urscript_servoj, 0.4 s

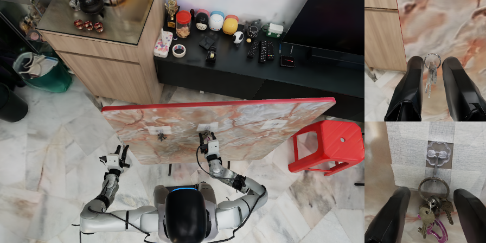R joints -27 -55 51 -28 59 -1 -51, 338 -114 452, 96 12 -26, 12 -99 -1, 42. L joints -21 105 -73 -18 -89 -43 2, 303 277 458, 95 -14 -29, -15 -99 1, 17. Camera 53 17 1440, 35 -2 -94, -5 -100 0
servoj([-0.4628, -0.9621, 0.8839, -0.4822, 1.0357, -0.0193, -0.8872]) # right
rq_move(113) # right
servoj([-0.3645, 1.8408, -1.2792, -0.3155, -1.5587, -0.7430, 0.0418]) # left
rq_move(196) # left

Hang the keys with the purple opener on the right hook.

servoj([-0.5124, -0.9279, 0.8775, -0.3902, 1.0587, -0.0124, -0.8372]) # right
rq_move(110) # right
rq_move(250) # left
